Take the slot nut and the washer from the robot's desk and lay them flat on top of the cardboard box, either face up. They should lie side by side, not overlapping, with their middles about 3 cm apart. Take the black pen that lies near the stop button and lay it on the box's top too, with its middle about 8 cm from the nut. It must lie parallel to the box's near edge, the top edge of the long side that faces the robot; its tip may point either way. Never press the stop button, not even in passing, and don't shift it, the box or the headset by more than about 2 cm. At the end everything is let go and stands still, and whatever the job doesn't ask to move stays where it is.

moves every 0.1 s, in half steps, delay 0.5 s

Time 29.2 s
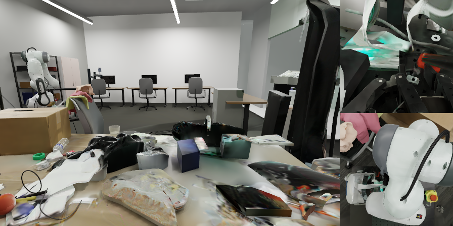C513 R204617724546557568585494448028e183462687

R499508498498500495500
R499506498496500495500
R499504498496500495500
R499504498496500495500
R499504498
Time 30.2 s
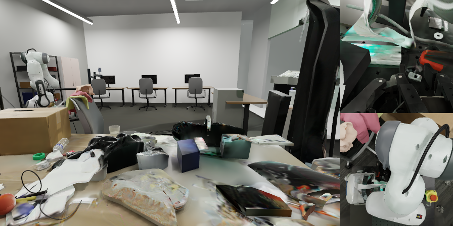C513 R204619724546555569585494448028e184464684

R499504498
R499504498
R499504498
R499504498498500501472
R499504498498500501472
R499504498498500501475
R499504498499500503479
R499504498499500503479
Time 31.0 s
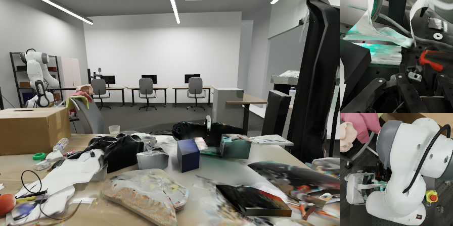C513 R204619724547555569585493448028e184465684

R499504498499500503479
R499504498
R499504498
R499504498
R499504498
R499504498
R499504498
R499504498
R499504498
R499504498
R499504498
R499504498
R499504498
R499504498
R499504498
R499504498
R499504498
R499504498
R495494494
R492482488
R483472473
R473460460
R472446443
R477434434
R485414413
R489398398
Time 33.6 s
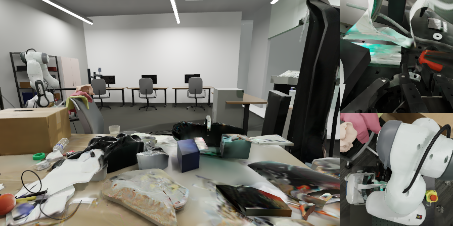C513 R203619723547555569585492448021e183464684

R499370391
R509348393
R515332403
R519322412
R519322417502498505490
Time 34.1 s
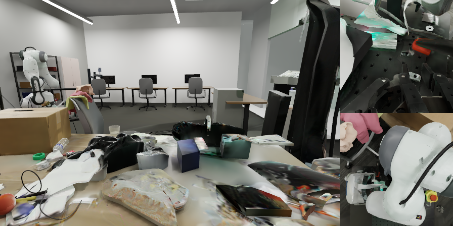C513 R198613711547556568585491449021e177459690

R516326418503498507490
R513342406503498507490
R510356397504498509490
R508384378505496511490
R509408364508494512490
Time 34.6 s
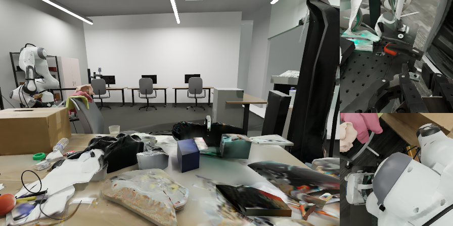C513 R202589689549555567584489448021e167450706

R511440350508494512490
R514466338509494511490
R520486331513496509490
R524496325515496509490
R525500324515496509490
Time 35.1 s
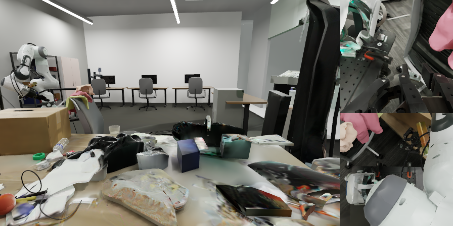C513 R208563668551556565583486446021e163448714

R525498324513496509490
R525496337512496508490
R524494349512496508490
R519512382510496508490
R514530410510496508490
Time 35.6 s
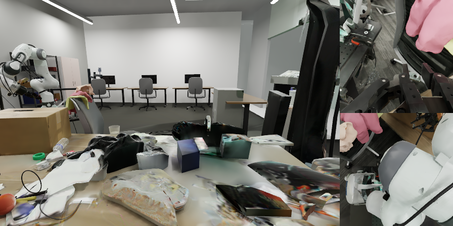C513 R212556638550558565584487447021e171455696

R509544448510496508490
R506546475510498508490
R503538492510498507490
R503528501509500505490
R503510503506500504490
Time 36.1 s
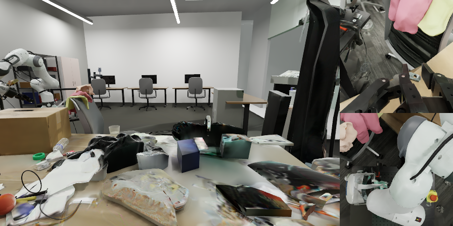C513 R216558610549557565584487448021e176472674

R503498503504500505490
R503490501
R503488501
R503488503
R503490503
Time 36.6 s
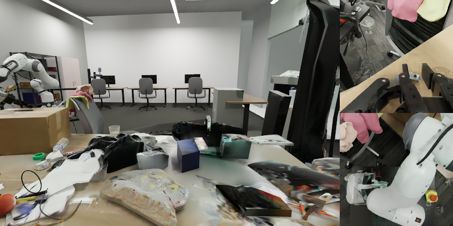C513 R217567605548556567585490448021e178481666

R502490505504500505490
R501492506504500505490
R496494506
R494496507
R494498505
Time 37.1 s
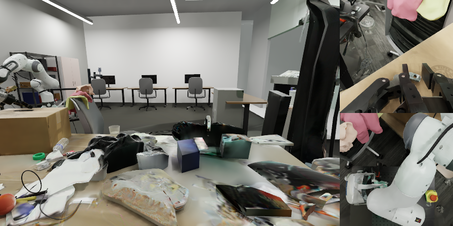C513 R217568605548556567585490448021e178482666

R495498504
R496500502
hold
hold
hold
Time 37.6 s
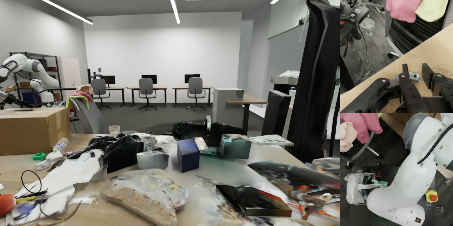C513 R218567605548556568585492447021e178482666

hold
R500504500
R499508498
R499510498
R499514498
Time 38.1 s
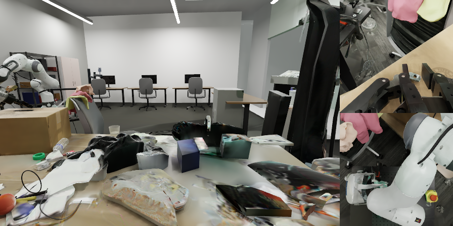C513 R217567605547556569585493448021e178482665

R499514498
R499514498
R501512497
R501512497
R500510496499500498514
R500508496499500498507
R500504496497500499506
R502502495
R502502495
R501502497
hold
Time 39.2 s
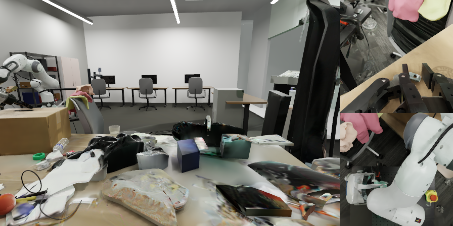C513 R217569605546555569585494448024e178482665

hold
hold
hold
hold
hold
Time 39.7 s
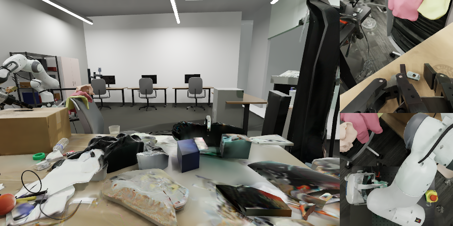C513 R217569605547556569585493448027e178483665

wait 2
R502476499
R501452502
R496428530500496500500
R490410564500494500500
R480426621499490503500
R471450669498486505500
R467480704495484504500
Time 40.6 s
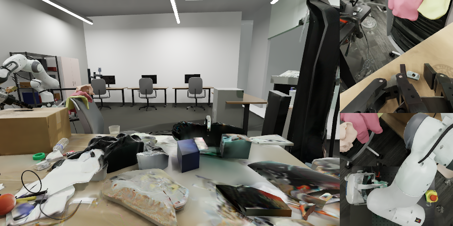C513 R217569604547556568585492448027e178482666

R467500722495484502500
R470518729494484501500
R472528728494484501500
R478544723492486501500
R483554714492486501500
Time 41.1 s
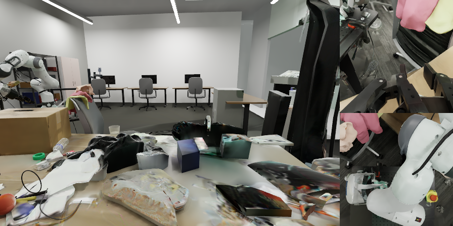C513 R215560615542558570588492454027e177472674

R489566707492486501500
R492574699494486501500
R494578694494484501500
R495580687494484501500
R499580681494486501500
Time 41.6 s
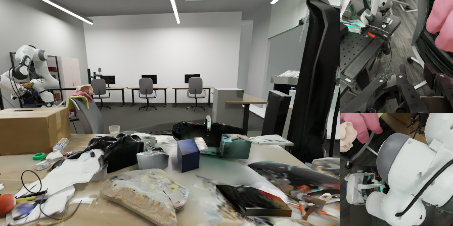C513 R212566649532561572593493464027e174456695

R508580677493488499500
R529582665495494498500
R542586655497496497500
R553584632
R559584611
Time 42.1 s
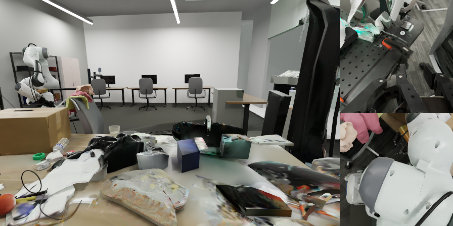C513 R212583682523564574597494475027e172450708

R555576587
R551568569
R541554552
R536542536
R528524518
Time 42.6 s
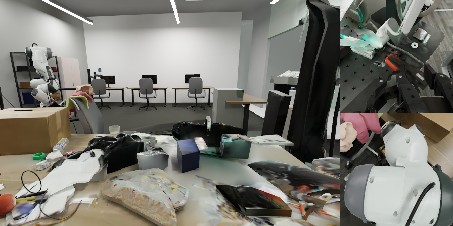C513 R218600711519566573598492481027e178450710

R521512508
R516504502
R513500501
R513498501
R512498501
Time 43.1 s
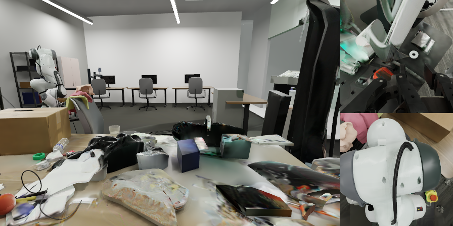C513 R225611723518566573598493483027e190455705

R510498502
R506498504
R504498505
R502498504
hold
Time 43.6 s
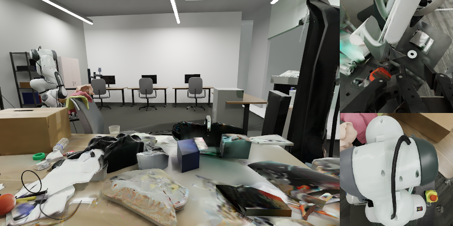C513 R226612723518566573598493482027e192456704

hold
hold
R506506517
R509516533
R511526548
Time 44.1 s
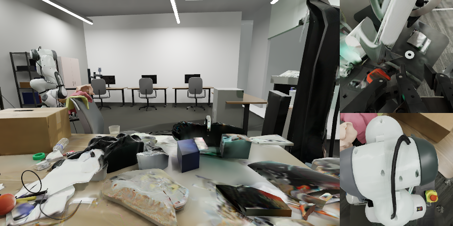C513 R227612723520566573598493480027e192456704

R509534553503498501500
R501530537
R501530530
R503528525
R504526523
R501520517
R501518513
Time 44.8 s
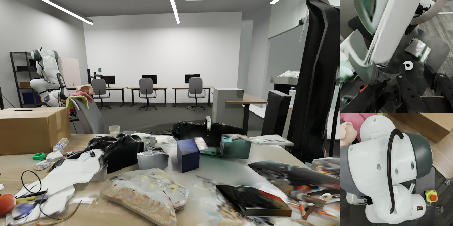C513 R230614729521564574598492479027e195458704

R500516511
R500516511
R499516507
R497516503
R497516499
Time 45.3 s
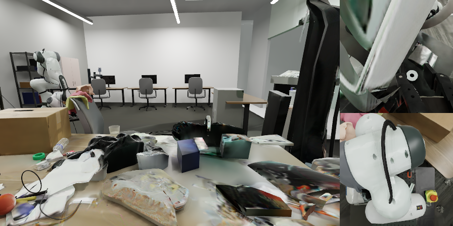C513 R231618736520563575598492480027e201461702

R497516497
R496518495
R496516495
R496516495
R498512495
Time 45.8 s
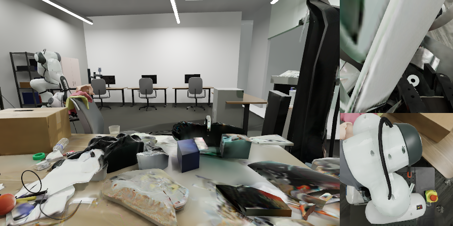C513 R231619739520563575598492480027e203462702

R498510495
R498508495
R496508495
R496506495
R497504497
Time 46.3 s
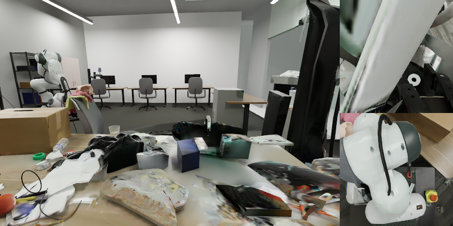C513 R231621739520563575598492480027e204464701

hold
hold
hold
hold
hold
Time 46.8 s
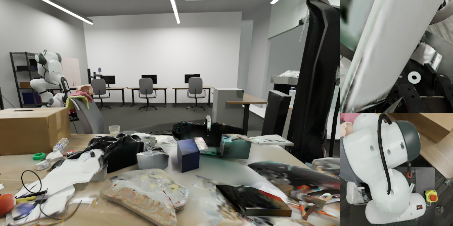C513 R231622738520564574598493480027e205464700

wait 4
R497502499498500501473
R497502499498500501473
R497502499498500501476
R491502500499498503483
R491502500499498503483
R491502500499498503483
R491502500
R491502500
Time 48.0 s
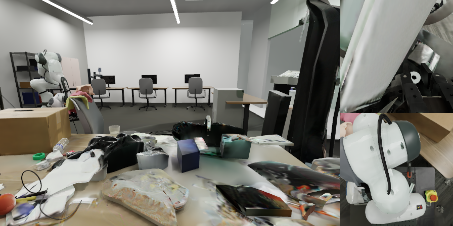C513 R232622738521564574598492480017e204464700

R491502500
R491502500
R491502500
R491502500
R491502500
R491502500
R491502500
R491502500
R491502500
R491502500
R491502500
R491502500
R491502500
R491502500
R491502500
R489492494
R488482488
R484472470
R479462453
R478452437
R480444432
R478440427
R472438425
R500500500500500500490
R500500500500500500490
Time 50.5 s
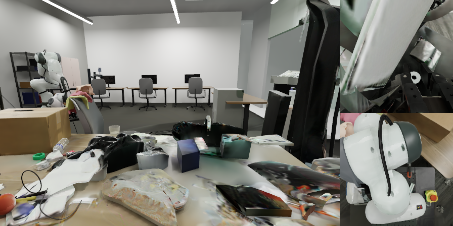C513 R231621736519565574598492482017e203463701

R504506514
R500504511
R502502504
hold
hold
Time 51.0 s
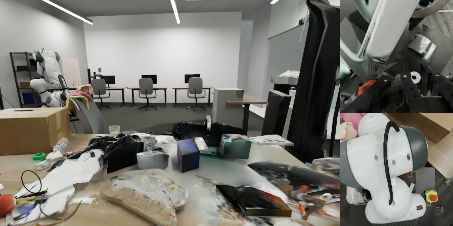C513 R230618730518565574598493482017e199460702

R504500498
R505490496
R505480496
R504468485
R503458472
R501446458
R497436449
R494430443
R491428442505502502490
R486422430505502502490
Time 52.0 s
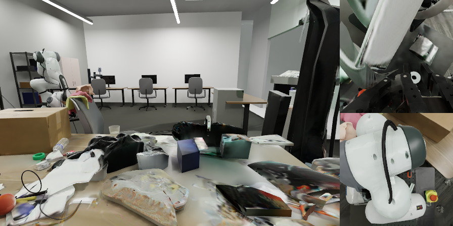C513 R230619732517566573598493483017e200460702

R477416416506502504490
R469398393506506504490
R461382375504510505490
R455366367503516503490
R450354367502520504490
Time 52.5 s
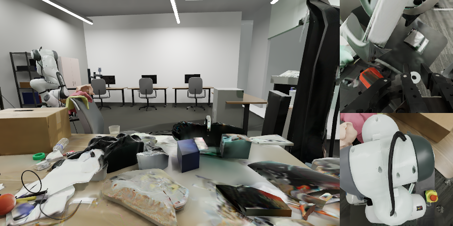C513 R230613723518567572598491484017e194457704

R448348372501524506490
R446346377501524508490
R445348378501526508490
R443352379503526507490
R443366370504526509490
